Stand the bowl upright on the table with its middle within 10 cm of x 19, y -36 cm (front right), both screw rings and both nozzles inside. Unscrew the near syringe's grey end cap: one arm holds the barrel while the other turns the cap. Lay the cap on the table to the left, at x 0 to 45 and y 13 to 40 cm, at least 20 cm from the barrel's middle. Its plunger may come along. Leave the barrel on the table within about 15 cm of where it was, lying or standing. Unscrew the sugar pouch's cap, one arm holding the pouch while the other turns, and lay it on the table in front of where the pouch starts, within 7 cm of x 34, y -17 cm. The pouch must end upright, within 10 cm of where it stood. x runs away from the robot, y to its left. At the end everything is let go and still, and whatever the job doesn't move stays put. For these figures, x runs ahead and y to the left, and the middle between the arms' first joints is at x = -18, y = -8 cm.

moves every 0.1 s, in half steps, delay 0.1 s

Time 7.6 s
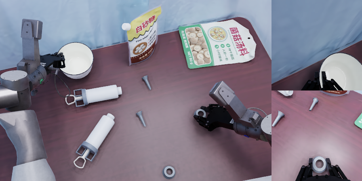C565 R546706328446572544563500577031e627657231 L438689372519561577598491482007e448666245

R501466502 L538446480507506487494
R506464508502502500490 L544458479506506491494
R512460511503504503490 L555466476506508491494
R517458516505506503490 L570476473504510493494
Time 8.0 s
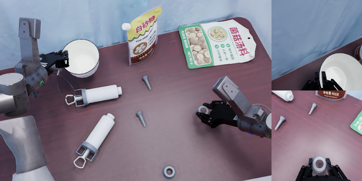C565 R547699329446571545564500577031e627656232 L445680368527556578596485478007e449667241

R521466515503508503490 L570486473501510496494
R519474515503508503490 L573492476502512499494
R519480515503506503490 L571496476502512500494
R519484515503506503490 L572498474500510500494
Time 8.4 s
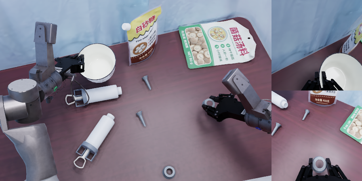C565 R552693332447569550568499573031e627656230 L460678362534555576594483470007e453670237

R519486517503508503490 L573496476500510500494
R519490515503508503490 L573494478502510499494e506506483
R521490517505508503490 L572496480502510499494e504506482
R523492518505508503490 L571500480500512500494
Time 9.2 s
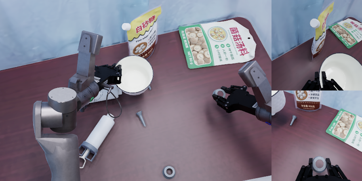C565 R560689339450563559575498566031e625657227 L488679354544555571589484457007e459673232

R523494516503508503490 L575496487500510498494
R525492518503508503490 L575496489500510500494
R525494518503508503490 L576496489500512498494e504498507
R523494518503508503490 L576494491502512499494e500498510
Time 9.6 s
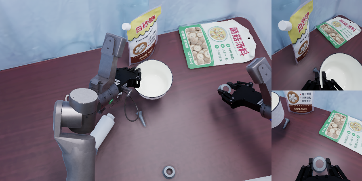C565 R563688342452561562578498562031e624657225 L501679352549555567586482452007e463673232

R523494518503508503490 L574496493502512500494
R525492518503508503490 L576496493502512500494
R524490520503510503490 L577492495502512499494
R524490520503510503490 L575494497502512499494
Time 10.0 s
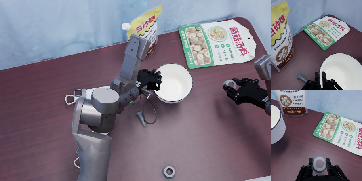C565 R567687345454559566581499558031e623658225 L516680350554555563582483445007e464673234

R522492520505508503490 L575494497502512500494e505494524
R524492520505508503490 L575498495500512500494e500492525
R525492518503508503490 L573500495500514502494
R525490518503508503490 L569512496500512502494
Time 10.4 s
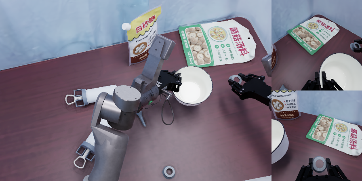C565 R571685348456556570584499553031e621659224 L530681348559556559577482439007e467672238

R524490520503510503490 L569518496500512502494
R522492520503510503490 L557538493495510505494
R522490520505508503490 L545548494492508508494e496490528
R523490518505508503490 L530552497492506508494e486488525
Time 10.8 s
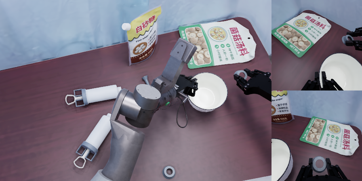C565 R576684352459554574587499549031e619660225 L542687347561559552573482434007e470671241

R523492518503508503490 L519554498494506509494
R519492515503506503490 L510544500497504505494
R519492515504506501490 L508532500
R512496509 L503512503500500500530
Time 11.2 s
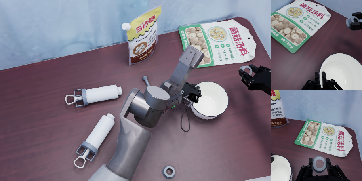C565 R579682355462551577589499545031e618661225 L546698346560564548572483433007e468669244

R505498505 L502502500500500500530e488496507
L500500500500500500523e488496507
L498500501502500500505
L499498504
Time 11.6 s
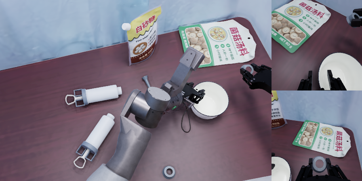C565 R580682355463551578590499544031e618662225 L546699346560564548572483433035e467669245

hold
hold
L498478500
L494460501503500497500
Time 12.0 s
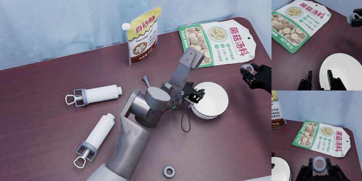C565 R580682355463551578590499544031e618662225 L546698346560564548572483433035e467669245

L493454503505500495500
L494476501
L496480501e477494511
L496480501e472492514
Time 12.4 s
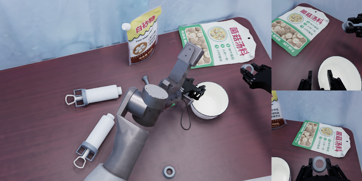C565 R580682355463551578590499544031e618662225 L545692346562562549572482433035e466669245

L493478504504500501500
L496482499
L496486499
L496486501502498499500e480494508
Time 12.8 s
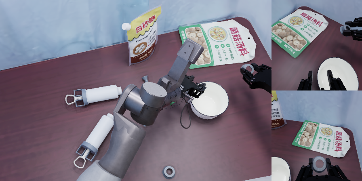C565 R580682355463551578590499543031e618662225 L545688346562561549571482432035e463668247

L496484501e475492511
L496486501
L498490501
L500498500
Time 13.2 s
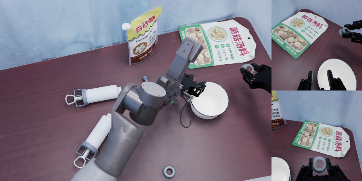C565 R580682355463551578590499543031e618662225 L544685346562560551572482433035e460667248

hold
hold
L476490496504496501500
L452482493508490500500
R479502491496500499490 L436478491508486500500
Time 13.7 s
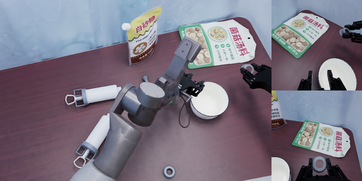C565 R580682355463551578590499543031e617662225 L540683346560559554574485434035e458668245

R459504482492502498490 L435478489508484500500
R438502473490500498490 L435476489510484500500e462508460
R433502472490500498490 L435478487510486500500e458504461
R432500474490498498490 L433478488510488500500
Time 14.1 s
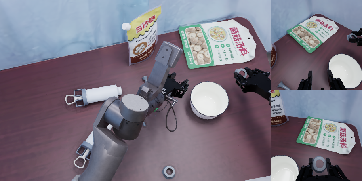C565 R574684352466556575591499541031e615663225 L528679344554555563580488441035e453670238

R430500473490498498490 L435478489509486498500
R432500474490500498490 L433482488509486498510
R431502471490500498490 L435482487509486498510
R436512475490500498490 L431484488508486500506
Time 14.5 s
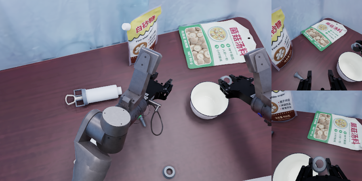C565 R562686347469563571592500540031e609667227 L515675342549551571585492448041e447670230

R438522477490498498490 L433484486508488500500e465494457
R451538480490498498490 L435486487508488500500
R464552485490498498490 L441488488508488502500
R478560489492500498490e502500500 L449490488506490499500
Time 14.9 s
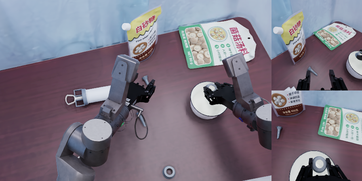C565 R553691343471569567592500540031e603669229 L503671340542546578589495455044e441670221

R485558492494500499490e508498500 L453492489504492499500
R492538492494498499517 L459494490504492501500
R496516493496498499517 L463492491504494501500
R497502497500498500514 L467494492504494499500
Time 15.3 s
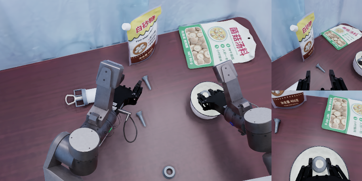C565 R551700342472571565592500539037e603669229 L494669338537543582592496460044e438669215

R497502497 L470496495504494499500
R497480495502498500500 L479498495
R497462495503498503500 L482498496e486492491
R496452499505500503500 L486496497502498500500
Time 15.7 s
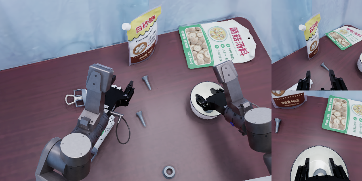C565 R550698342471570565592500540045e604669229 L489668337535541584593497463044e436668211

R500472500 L490498498
R498476501503500503500e511498505 L494498499
R500474502e513496505 L492500498
R501472502506500499500 L492498498
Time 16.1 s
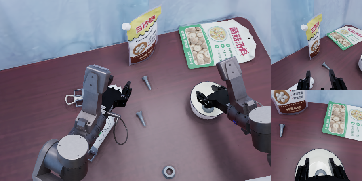C565 R550692342470569566592501540045e604669229 L487668337534541584593497463044e434667210

R500476502 L497500497
R500482500 L498498500500498498500
R498484500501498502500 L496500499
R498480501
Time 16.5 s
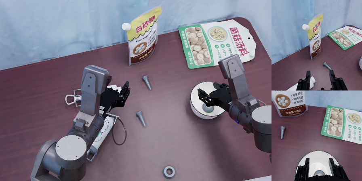C565 R550688342470567567592501540045e605669230 L486668337534541585593497464044e434667210

R500480500 L497498497
R500486500e513496505
R500492502e514496503
R500494502
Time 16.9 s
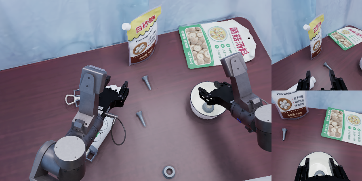C565 R550686342470567568592501540045e606669230 L485668336534541585593497465044e434666209

R498496500
R496498499
R496498499
hold
hold
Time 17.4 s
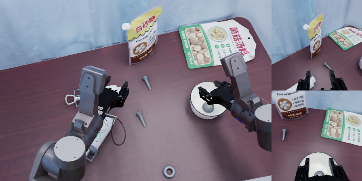C565 R550686342470567568592501540045e607668230 L486668336534541585593497464044e434666209

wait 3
R496500493509488506507 L478498497502496500500
R492500484518478512507 L456496494504494501500
R499514471516472510505 L439498490504492501500
R498518467514470511500 L433498486504492501500
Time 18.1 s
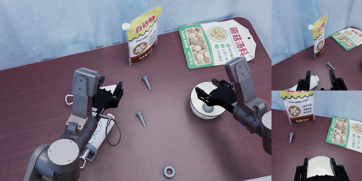C565 R547683340454555570585503553052e617662226 L479667335531538587595498467044e432664205

R498520465514470509500 L429498485506492501500
R497522462516470510500 L429498485506490501500
R492524457514468509500 L429500485504490501500
R491526453512468509500 L431498486504492499500
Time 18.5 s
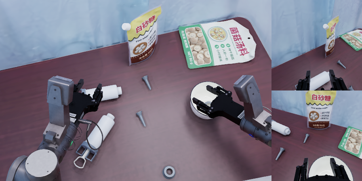C565 R544684333436542564572503570052e627653221 L467666333526535590596499472044e428661197

R486526445511470507500 L429498487504492501500
R482528438509470504500 L427502487504490501500
R474526434506474501500 L431500486504490501500e506490466
R474528434502478499500 L435502487502492500500e507492471
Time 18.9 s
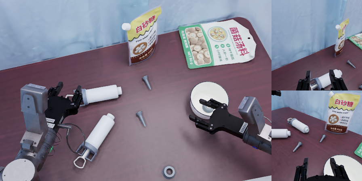C565 R539687322421533552554499584052e631648220 L453664331522531593597500477044e426656190

R473524432499482496500 L443500491502492500500
R472526434496486491500 L448500492502492500500
R468520433494490490500 L457502492502494500500
R468518433494490492500 L459502492502494500500
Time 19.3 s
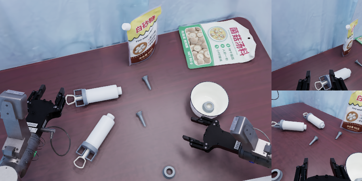C565 R534692309417536542544497590052e633645218 L443663329517529594598500482044e427655186

R469516431494490492500 L464502494
R470518433494490490500 L471502493502496500500
R481510459497494495500 L481502495
R483508465497496495500 L484504496
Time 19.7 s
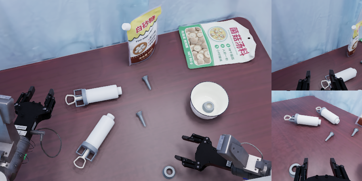C565 R527695296416542535538498593052e634642216 L437663327515527595599501485044e427653183

R484512463497494493500 L484502498
R481510459497494495500 L484502498500498500500
R490508473 L490502500
R491506477497496497500 L492502498
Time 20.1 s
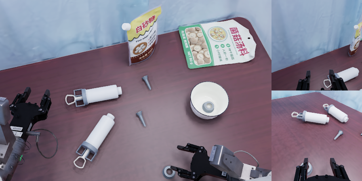C565 R525696290417545532535498594052e634641215 L435663327514527595599501485044e427653183

R492506482 L492502498500498500500
R492504484 L492502498
R493504486499498498500 L492502500
R493504484 L492502500
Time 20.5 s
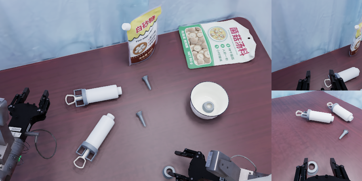C565 R523697287417547530533499594052e634641215 L434663327514527595599501486044e427653182

R493504486499498498500 L492502498
R493504486 L494502499502498500500
R496502491500498498500 L494502499
R499502494 L496504499
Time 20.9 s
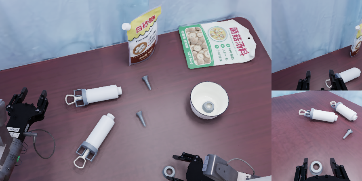C565 R522698284417548528532499595052e634641214 L433663327513526596599501486044e427653182

R501502496 L498504501
L498504501
L496504501
hold
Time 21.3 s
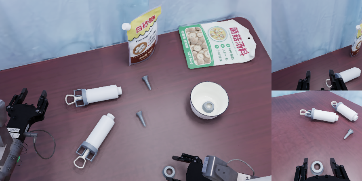C565 R522698284417548528532499595052e634641214 L433663327513526596599501486044e427653182

hold
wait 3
R496522501497500495500
R492540500494500490500
R489548502494500488500
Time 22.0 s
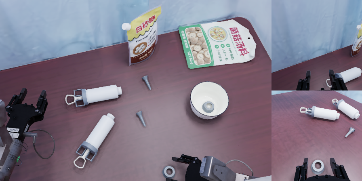C565 R521701283419551527531499595052e634642215 L432663327513526596599501487044e427653182

R487548503494500488500
R491528502497500495460
R495508503500500500460
R500502502500500500460
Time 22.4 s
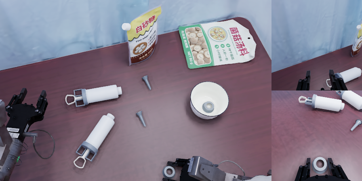C565 R520708283422557526531500595036e631647216 L432663327513526596599501487044e427653182

R500502502500500500471
R500502502500500500471
R500502502500500500471
R508472516501502504490
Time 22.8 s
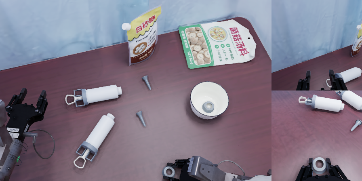C565 R519708284422557526531500595031e631647217 L432663327513526596599501487044e427653182

R519442531502504509490
R528442548506506510490
R531464552506508508490
R534478555504510507490
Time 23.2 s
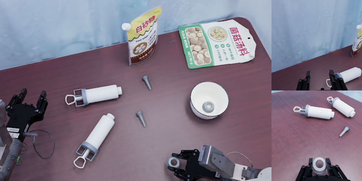C565 R523699290419551529534500594031e633644217 L432663327513526596599501487044e427653182

R536480558504510507490
R536482558503510505490
R536480558503510505490
R535480560503512503490
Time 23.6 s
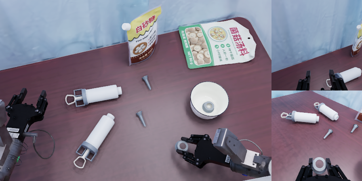C565 R529695301419547536541501591031e633644217 L432663327513526596599501487044e427653182

R535482560502514500490
R535480560499516498490
R535480562497518497490
R532476563497518495490
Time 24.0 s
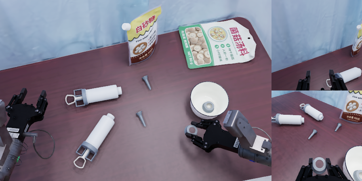C565 R537692312423548543550502587031e633646218 L432663327513526596599501487044e427653182

R532476563496520491490
R532476563494522488490
R529474562491524486490
R529478562489524485490
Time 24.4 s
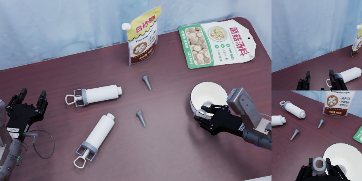C565 R544691324435557550563503578031e631650222 L432663327513526596599501487044e427653182

R526478564491524486490
R524504557493520486490
R516522547493514488490
R512546529492508492490
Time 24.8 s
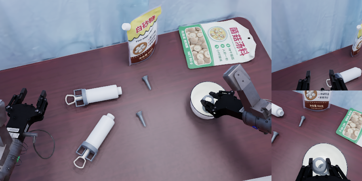C565 R550691335451568554575501567031e626657231 L432663327513526596599501487044e427653182

R506550520495502495490
R503536507497500497517
R501512502500500500516
R500498502502500500514
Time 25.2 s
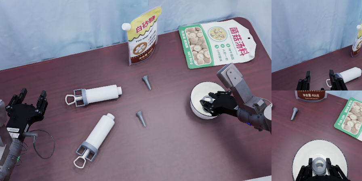C565 R551699338454572553576501565037e625660235 L432663327513526596599501487044e427653182

hold
hold
hold
hold
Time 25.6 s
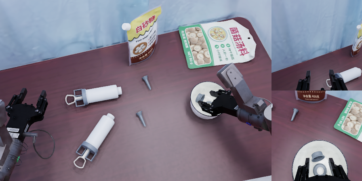C565 R551699338454571553576500565045e625659235 L432663327513526596599501487044e427653182

R501474502503500503500
R500448502505500505500
R498434501507500506500
R498434501509500506500
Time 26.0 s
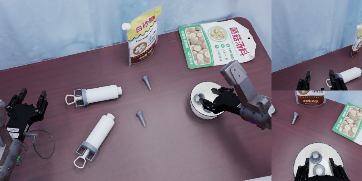C565 R551693338453569554576501565045e625659234 L432663327513526596599501487044e427653182

R498460500505500503500
R500484500e508494500
R500496500e508494502
R498498500
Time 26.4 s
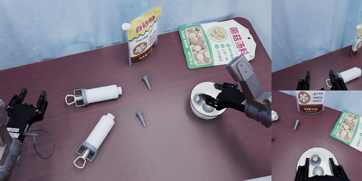C565 R551687338452567556576500565045e625659234 L432663327513526596599501487044e427653182

hold
hold
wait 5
R480504508500502500493
R458510515500506500493
